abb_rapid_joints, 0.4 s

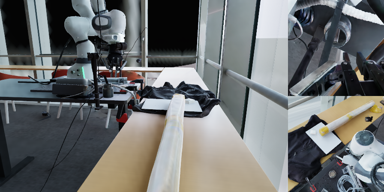R joints -29 -10 -12 -170 -53 163 70, 260 -213 175, -3 -25 -97, 86 48 -15, 18. Camera 634 -1240 325, -19 95 -24, 98 20 0
MoveAbsJ [-29.3,-10.3,-11.9,-169.5,-53.4,162.9,69.5], vmax, fine, tool0;
g_MoveTo 18.3;

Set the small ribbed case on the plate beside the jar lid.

MoveAbsJ [-20.6,-5.5,-10.4,-163.3,-42.9,159.4,52.9], vmax, fine, tool0;
g_MoveTo 18.0;
